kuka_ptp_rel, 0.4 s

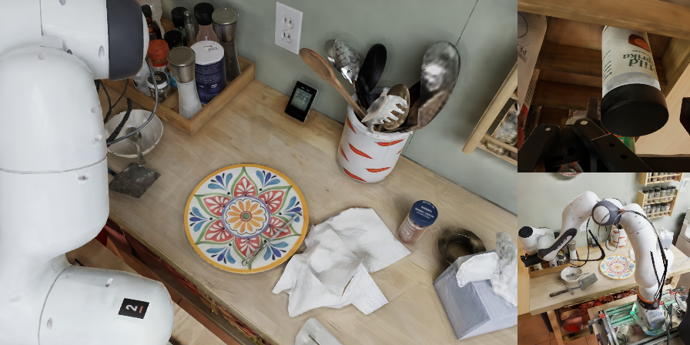R joints 32 35 25 -96 -56 141 79, 493 572 110, 46 9 -88, -20 98 0, 68. Camera 15 -271 821, 46 34 -82, 60 -80 1

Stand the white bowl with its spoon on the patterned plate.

PTP_REL {A1 1.63, A2 -1.54, A3 2.29, A4 1.52, A5 7.78, A6 -13.61, A7 -4.28}
GRIP(34.0)
